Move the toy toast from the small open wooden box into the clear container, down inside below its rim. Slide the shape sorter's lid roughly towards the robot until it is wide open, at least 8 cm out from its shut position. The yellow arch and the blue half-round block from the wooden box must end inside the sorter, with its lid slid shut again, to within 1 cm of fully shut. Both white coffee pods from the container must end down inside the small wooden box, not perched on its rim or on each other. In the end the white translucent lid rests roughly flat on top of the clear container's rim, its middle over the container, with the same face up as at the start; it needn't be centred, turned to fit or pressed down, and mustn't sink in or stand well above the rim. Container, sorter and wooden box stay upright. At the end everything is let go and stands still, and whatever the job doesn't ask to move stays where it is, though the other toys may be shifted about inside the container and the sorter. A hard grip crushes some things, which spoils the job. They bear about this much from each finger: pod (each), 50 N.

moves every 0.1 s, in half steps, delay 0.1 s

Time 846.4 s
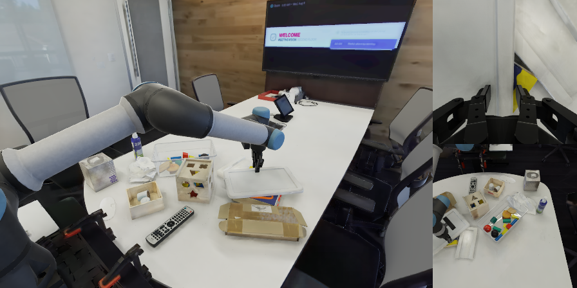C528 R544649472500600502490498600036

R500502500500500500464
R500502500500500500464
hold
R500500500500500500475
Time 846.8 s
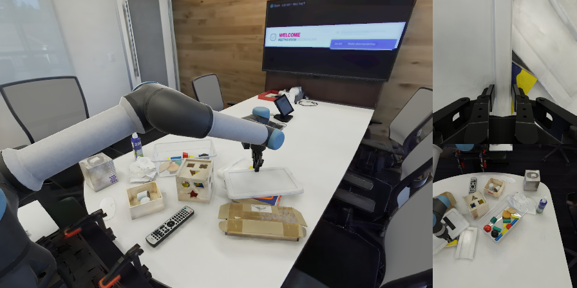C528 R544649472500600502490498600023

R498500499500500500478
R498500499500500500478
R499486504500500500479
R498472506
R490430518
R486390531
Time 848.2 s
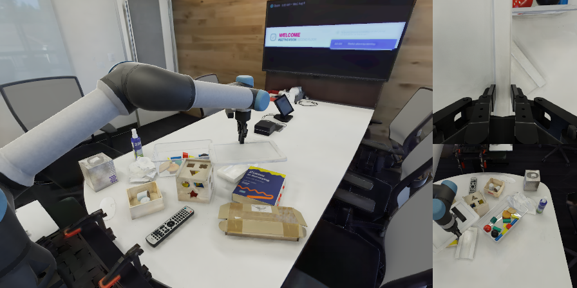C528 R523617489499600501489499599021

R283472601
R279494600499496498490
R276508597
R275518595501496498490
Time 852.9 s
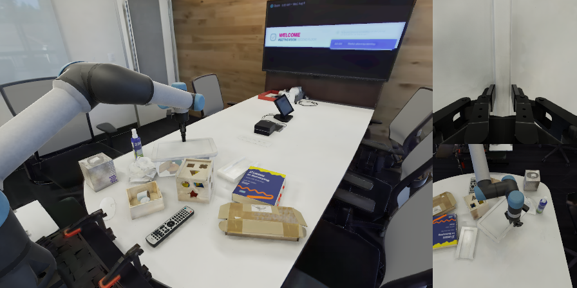C528 R448631523500600499483501599028

R497412497
R495384488
R492366479
R488368469
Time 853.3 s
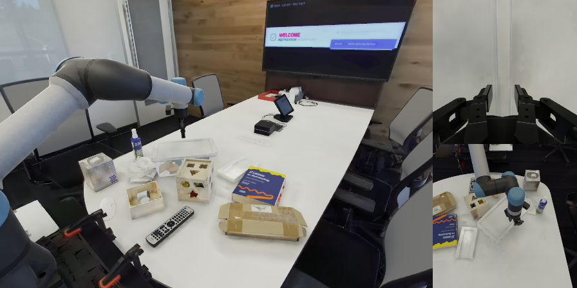C528 R448623522500600499484501599032

R487378460
R489402461
R492424466
R494446473
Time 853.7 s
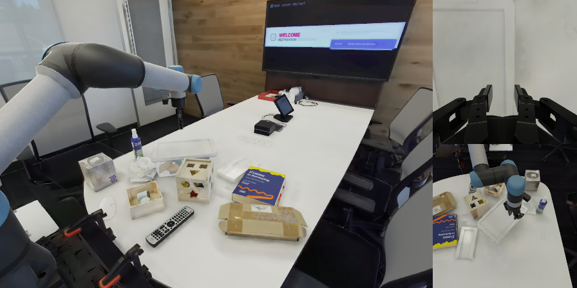C528 R447609519500600499484501599032

R496464480
R498476487
R500484492
R502490494
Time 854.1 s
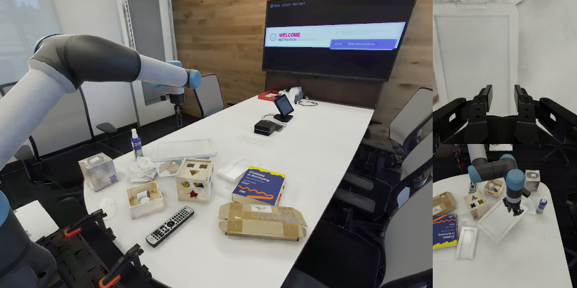C528 R446605516500600499484501599032

R502492494
R501494496
R501494496
R501496498
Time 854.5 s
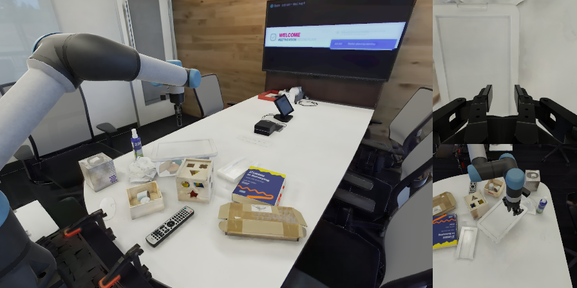C528 R446604516500600499484501599032

hold
hold
hold
hold
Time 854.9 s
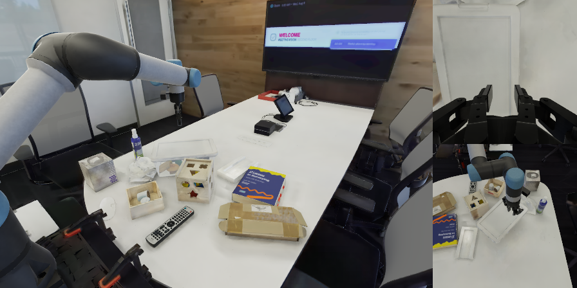C528 R446604516500600499484501599032

hold
hold
hold
hold
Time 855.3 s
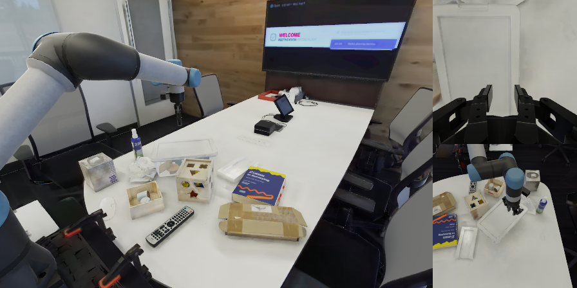C528 R446604516500600499484501599032

hold
hold
hold
hold
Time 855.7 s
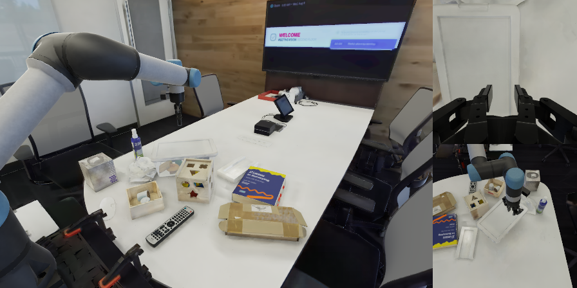C528 R446604516500600499484501599032

hold
hold
hold
hold
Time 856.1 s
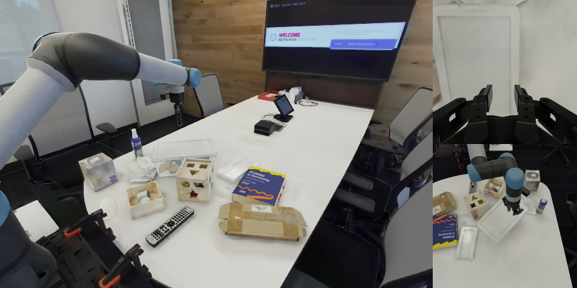C528 R446604516500600499484501599032

done
